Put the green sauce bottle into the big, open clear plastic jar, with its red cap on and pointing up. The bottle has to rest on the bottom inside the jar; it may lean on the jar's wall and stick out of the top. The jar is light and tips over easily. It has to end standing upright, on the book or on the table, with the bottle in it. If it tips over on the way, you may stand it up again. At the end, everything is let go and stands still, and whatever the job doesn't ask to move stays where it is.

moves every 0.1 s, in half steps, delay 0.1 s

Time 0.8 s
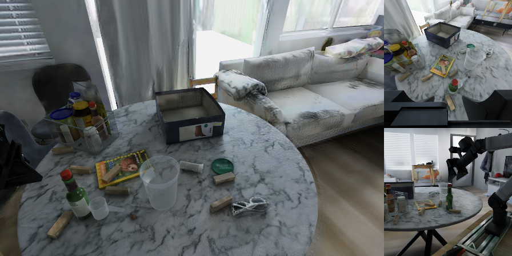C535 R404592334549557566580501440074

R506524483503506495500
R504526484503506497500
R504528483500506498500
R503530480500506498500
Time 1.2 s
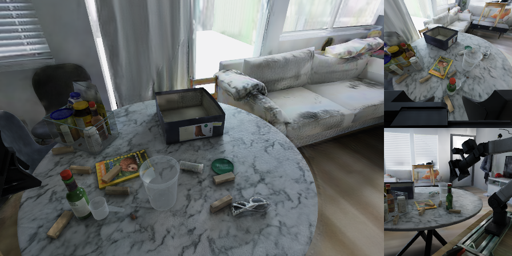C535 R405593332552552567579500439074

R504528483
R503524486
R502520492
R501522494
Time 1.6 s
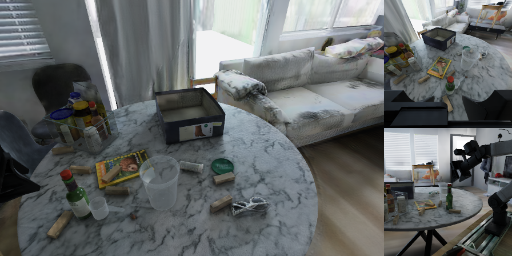C535 R405594331554551567578500437074

R500522494
R500524494
R500520494
R501512496
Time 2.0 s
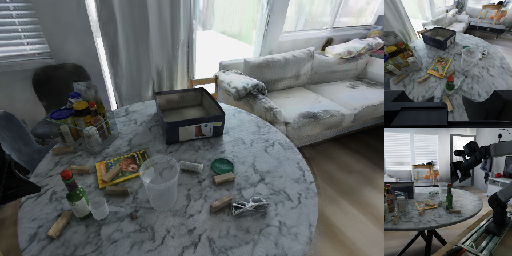C535 R405596331553552567578500437074

R503506497
R500504498
hold
hold
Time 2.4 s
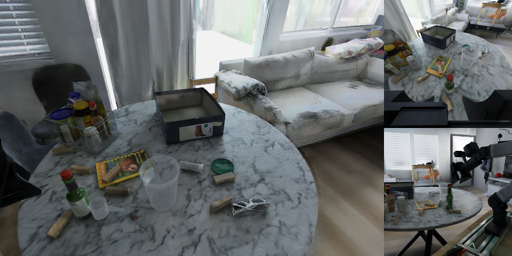C535 R405597330554552566578500437074

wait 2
R511510513
R525522525
R538536538
R543538544
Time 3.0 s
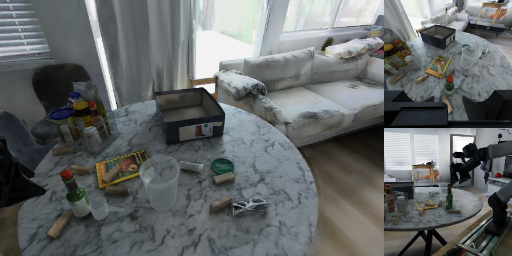C535 R408601333553554565577500437074

R543528544
R532508535507500496500
R529500532510500494500
R524500529507500496500
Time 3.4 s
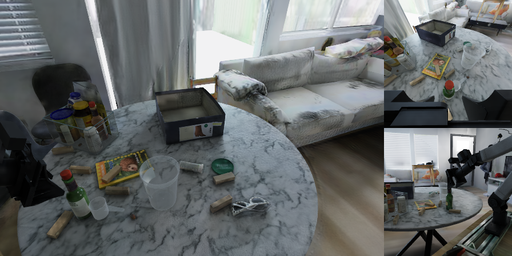C535 R413605337554554565577499436074

R522508526
R519512523
R515508520
R514502516
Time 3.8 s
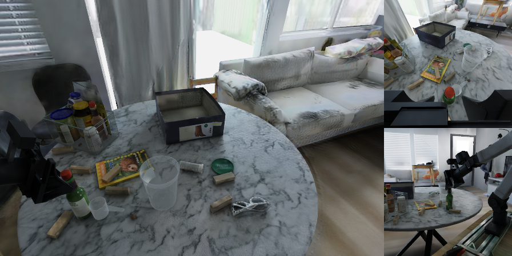C535 R415608341554554565577499436074

R513502516
R513502516
R514504518
R511502515
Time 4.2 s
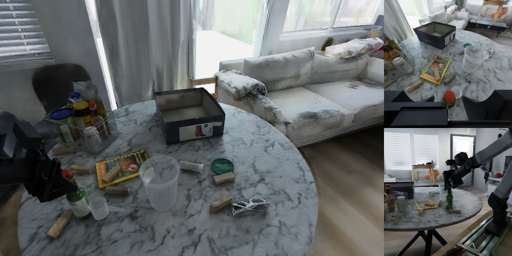C535 R417609342554553565577499436074

R508498510504500499476
R506492508504500499476
R504492507504500499488
R503494505502500500509
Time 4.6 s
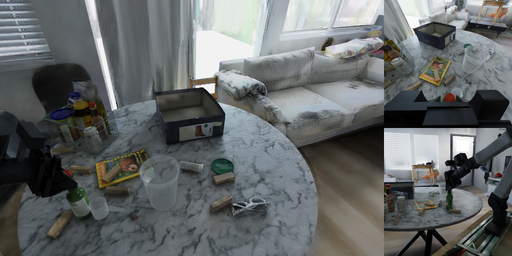C535 R418609343555552565577499436052

R503496505
R503496505
R503496505
R503496505
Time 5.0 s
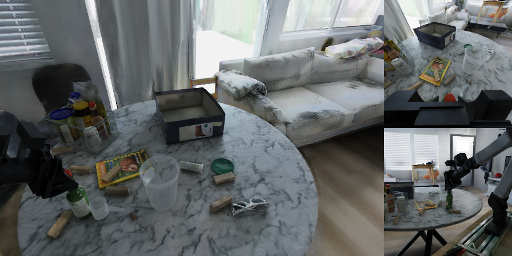C535 R418609343554553565577499436050

R503492503502500500460
R503492503502500499460
R501492502502500499463
R501494504502500500475
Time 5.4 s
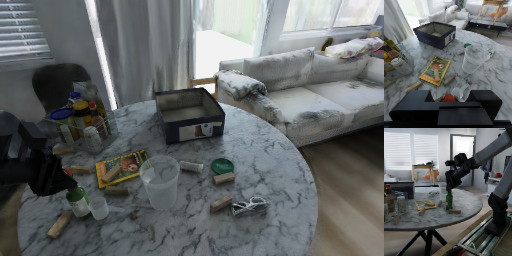C535 R418609343554553565577500436026

R501494502502500499475
R501494502500500498475
R501494502
R501494502
R500494502
R501494502
R501494502
R501494502
R501494502
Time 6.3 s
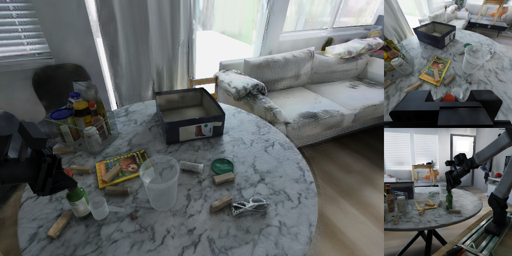C535 R418609343554553565577500436026

R502494500
R504494501
R504494501
R504494501
R501494502
R501496502
R501496502
R501496502
R501496502
R501496502
R501496502
R501496502
R501496502
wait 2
R500480500502502500490
R500462500
R500424500502506500490
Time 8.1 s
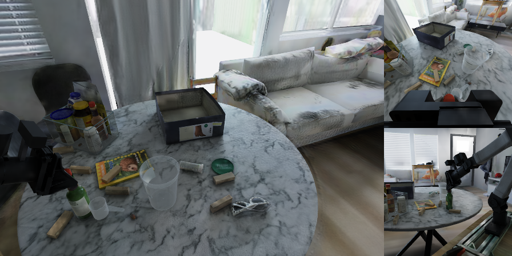C535 R419607344555552565577499436026

R497398495500508502490
R494380490500510502490
R493378486497512505490
R502392482494514509490
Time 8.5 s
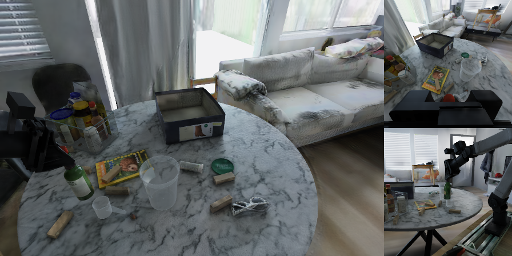C535 R421585346559546566575500433026

R515406481489514512490
R544436490486514515490
R567460496483514516490
R579496497483514518490
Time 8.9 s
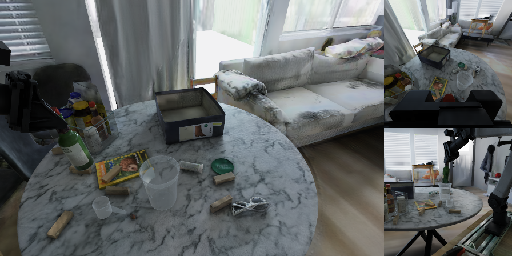C535 R428562348564543563570500429026

R576514501483510516490
R569522505486506515490
R568524509488504514490
R573522512491502510490
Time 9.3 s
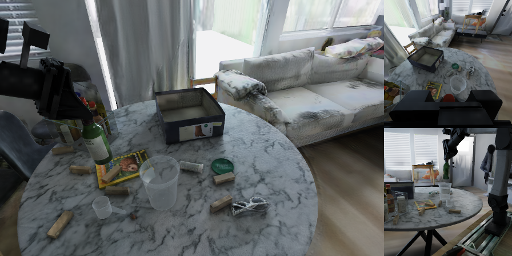C535 R443560350567549557565500424026

R575522513494502507490
R577522513494502507490
R579524514494502507490
R579522516494502507490
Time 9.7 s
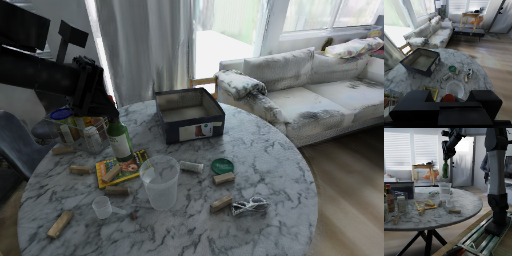C535 R457560353568549554562500422026

R551522509494500507490
R542524506494500509490
R534524504494500509490
R540522506494500507490
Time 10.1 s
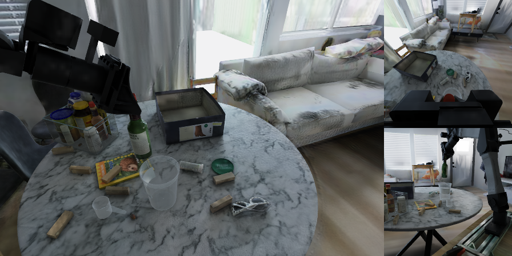C535 R467560356569549553560500420026

R538528504494502509490
R531532500493502511490
R517532496493500511490
R510532494493500511490
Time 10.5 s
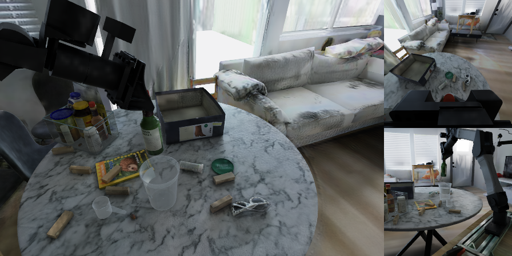C535 R473560358571548552559500419026

R508530494494500509490
R513526497494500509490
R517526498494500509490
R519528499494500509490
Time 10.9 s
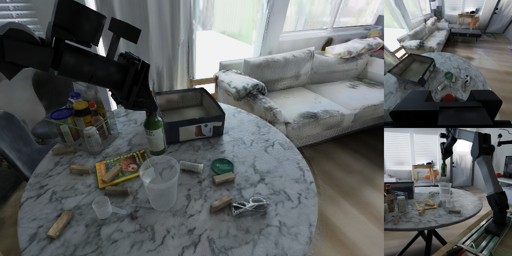C535 R475559358571548552559501419026

R514534495494500509490
R506536493493500511490
R500534492493498511490
R500532494494498509490
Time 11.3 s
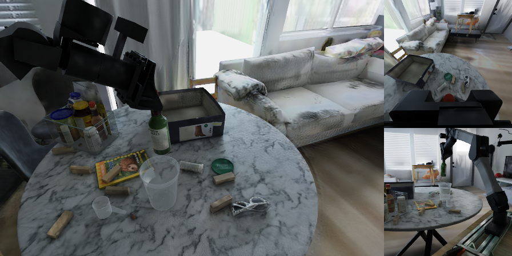C535 R477560358571549551558501419026

R500530494494498509490
R500528494494498509490
R500528494494498509490
R499526496494500507490
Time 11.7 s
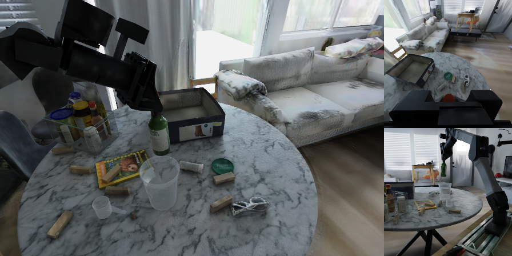C535 R477561358570550551559501419026

R499520496495500505490
R498512500
R500510500
R500508500
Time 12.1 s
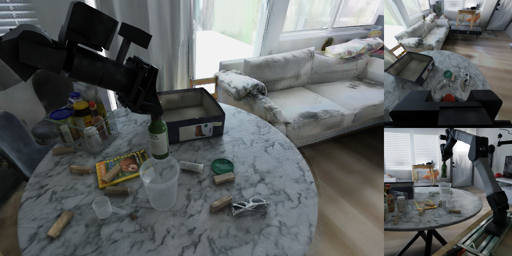C535 R477562357569552550559500419026

R500508502
R500508500
R500506502
hold
hold
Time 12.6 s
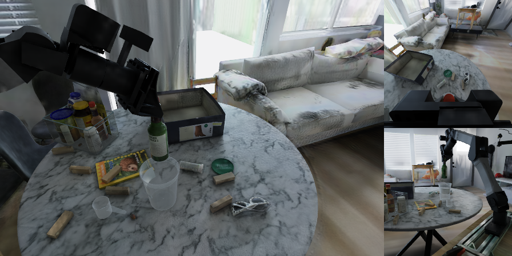C535 R477564357568553550559500419026

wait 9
R499522498
R497546495
R493568494
R493552496506500493490
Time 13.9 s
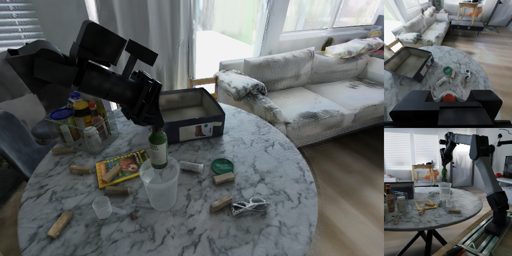C535 R476578357564561547559500419026

R501522502513500483490
R509472506517500475490
R512466509519500474490
R512478509519500476490
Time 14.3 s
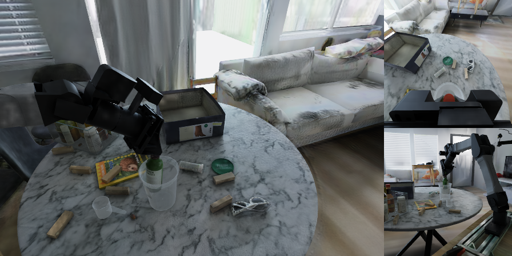C535 R475592356563562546559501419026

R507504506516500479490
R503502503510500484490
R505506503510500486490
R507498506510500484490
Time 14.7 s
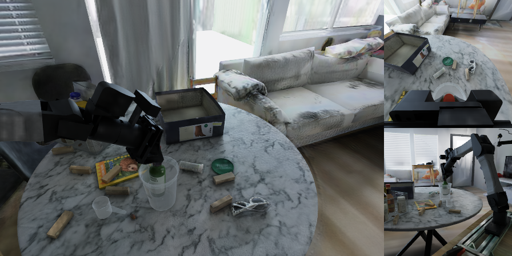C535 R475601356565560547559500419026

R509498506510500484490
R505498505510500486490
R505492503509500488490
R507484506509500488490
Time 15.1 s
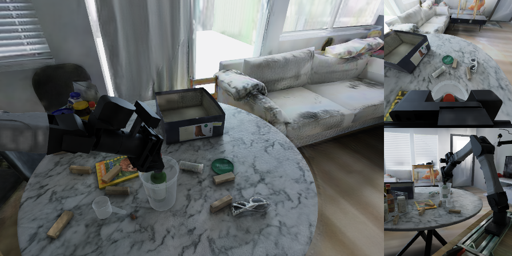C535 R475607356566557548559500419026

R507482504507500489490
R505484503507500489490
R503492503506500491490
R500500502503500495490
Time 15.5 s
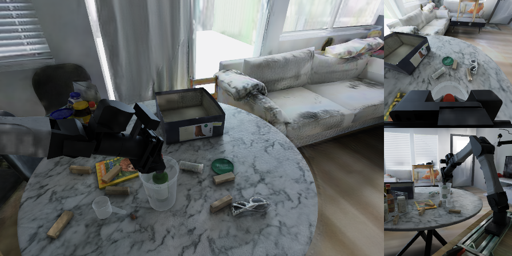C535 R476607357568555549559500419026

R500500500503500495490
R501500502503500495490
R502498500503500495490
hold
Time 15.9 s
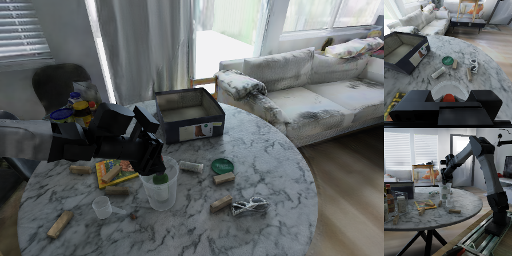C535 R476608357568554550559500419026

hold
hold
R498496500
R498496500
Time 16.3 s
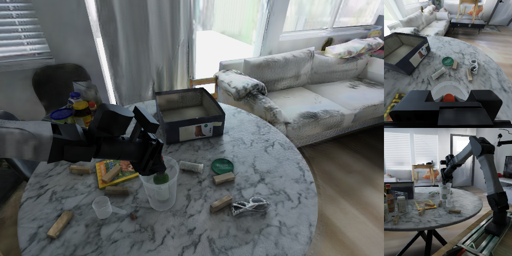C535 R476608357569553550559500419026

R497496497
R497496497
R497496497
R495496497
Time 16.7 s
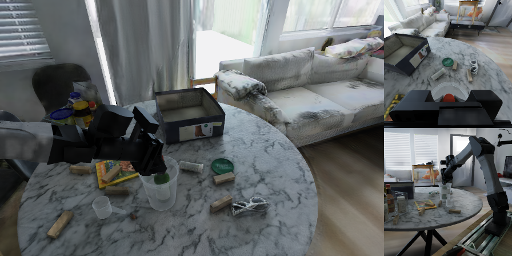C535 R477608357569552550559500419026

R495498497
R497496497
R497496497
R497498497
R496498499
R497498497
hold
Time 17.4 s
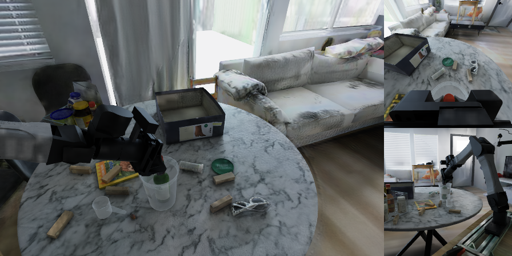C535 R476608357569552550559500419026

hold
hold
hold
hold
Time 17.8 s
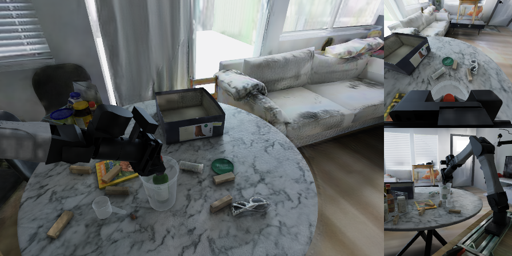C535 R476608356569553550559500419026

R501502502
R501506502
R501508502
R502512500
R502514500
R502516500
R504516501
R504516501
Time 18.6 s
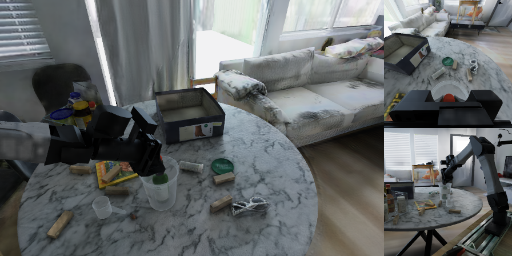C535 R476608356569552550559500419026

R503516503
R503516503
R503516503
R504516501
R502516500
R502516500
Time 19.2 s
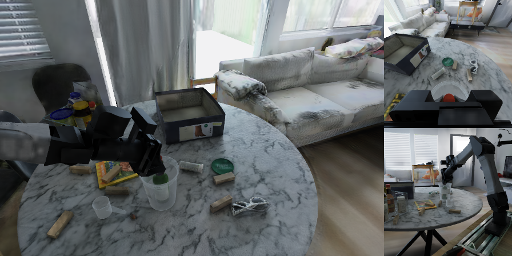C535 R476608356569551551559500419026

R501516502
R500516500
R500514500
R500514500
R500514500
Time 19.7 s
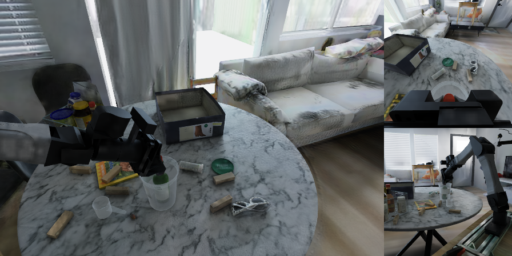C535 R476608357570551551559500419026

R500514500
R498514500
R497514497
R500500500500500500490
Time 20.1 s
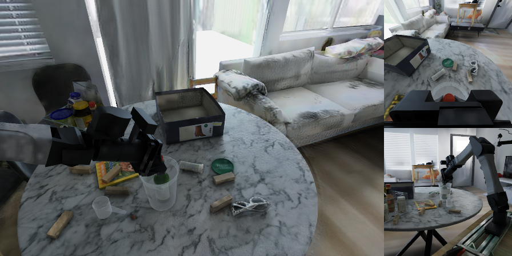C535 R477608357570550551559500419026

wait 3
R500500500500500500521
R500500500500500500521
R500500500500500500521
hold
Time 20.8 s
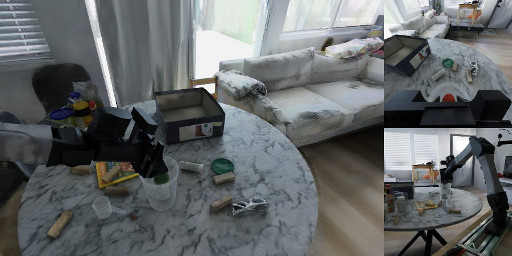C535 R477609357570550551559500419048

R498496500
R498496500
R498496500
R499480498
R499462498
R497428497
R494390499
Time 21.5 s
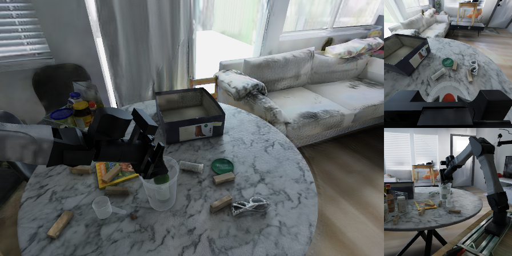C535 R476609357569552550559500419047

R475370483503500497517
R451368467503500497517
R435390457500500498519
R436414459500500500508
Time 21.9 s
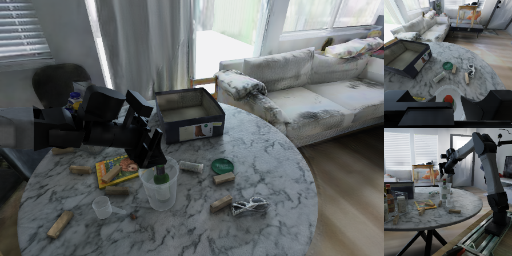C535 R473591355571549551559500419067

R453460467497500503506
R469498478494500507500
R479514484494500509500
R483510487496500507500
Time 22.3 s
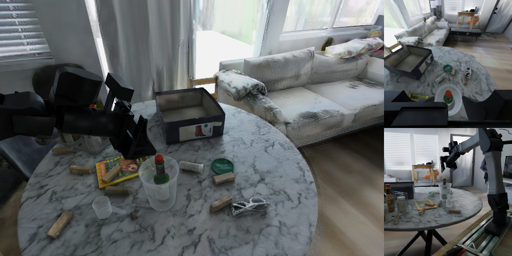C535 R469586352571548551559500419073

R486500490
R487498493
R487496493
R491490494
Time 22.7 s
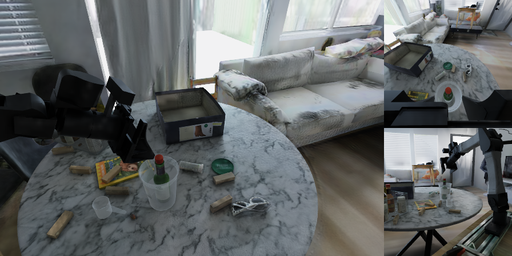C535 R468588351570551551559500419073

R495486497
R498486500
R500490500
hold
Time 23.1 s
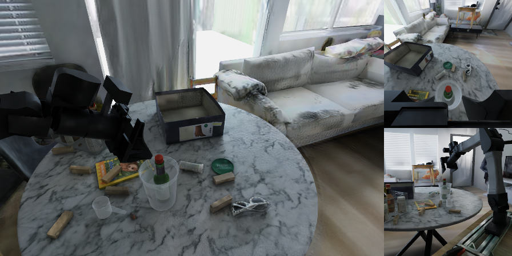C535 R467586351570550551559500419073

hold
hold
hold
hold
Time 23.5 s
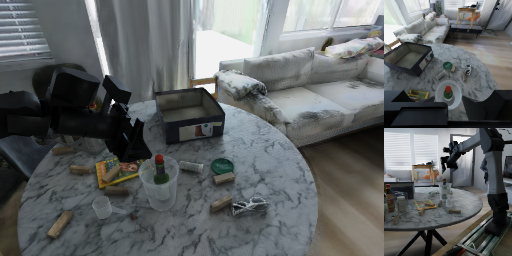C535 R467586351570550551559500419073

hold
hold
hold
hold
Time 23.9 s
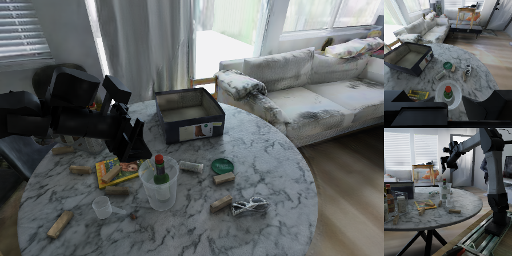C535 R467586351570550551559500419073

hold
hold
hold
hold
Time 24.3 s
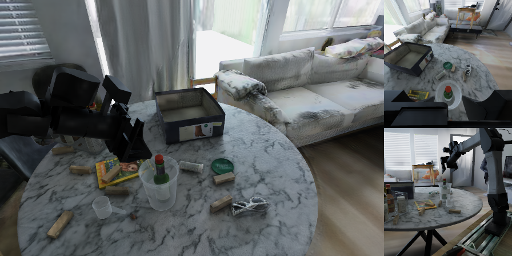C535 R467586351570550551559500419073

done
